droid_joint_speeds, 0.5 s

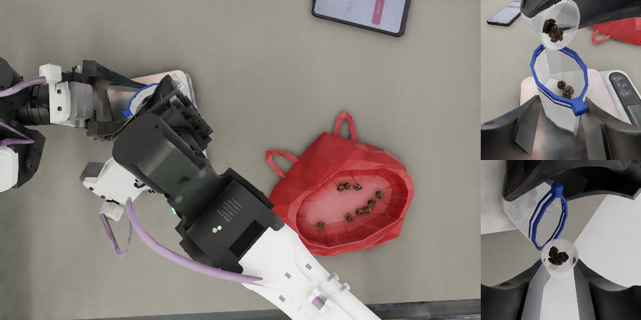R joints 49 113 86 -20 12 -88, 402 45 131, 57 37 -73, 53 52 67, 34. L joints -8 129 57 60 79 12, 396 86 57, 6 -100 -3, -100 -6 0, 49. Camera 302 0 706, 2 -9 -100, 2 -100 9

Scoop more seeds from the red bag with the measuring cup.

[0.18, 0.12, -0.06, 0.24, 0.60, -0.42, 0.73, 0.00, 0.00, 0.00, 0.00, 0.00, 0.00, 0.51]
